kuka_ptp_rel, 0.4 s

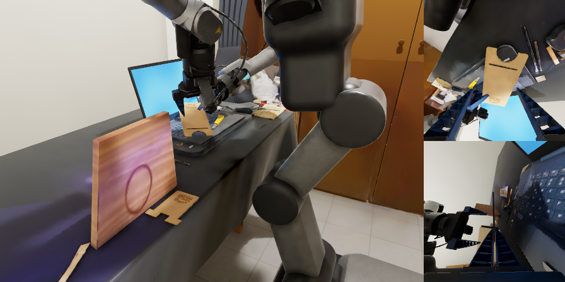R joints -41 -44 61 -67 25 -57 48, 330 6 124, -4 98 -19, 22 -17 -96, 3. L joints -81 72 -95 -140 -130 -46 26, 287 88 152, 22 -35 -91, 62 77 -15, 94. Camera -187 821 402, 46 -80 -38, -87 -50 0

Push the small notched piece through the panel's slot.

R: GRIP(0.0)
L: PTP_REL {A1 15.00, A2 11.39, A3 1.33, A4 -2.01, A5 -13.43, A6 17.56, A7 -7.90}
L: GRIP(88.7)
